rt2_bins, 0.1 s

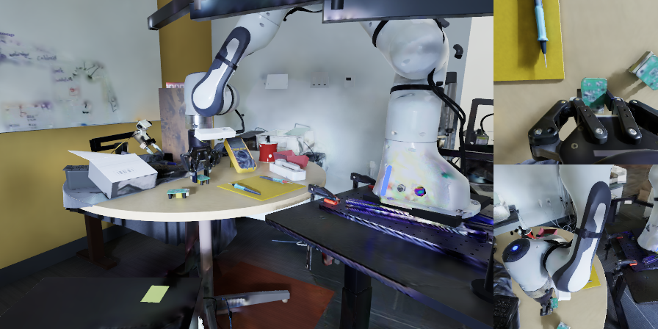R 568 255 35, 2 0 -100, -5 100 0, 43. Camera -335 761 304, 77 -60 -21, -62 -79 -1

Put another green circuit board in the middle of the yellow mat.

0 122 119 131 128 128 129 249
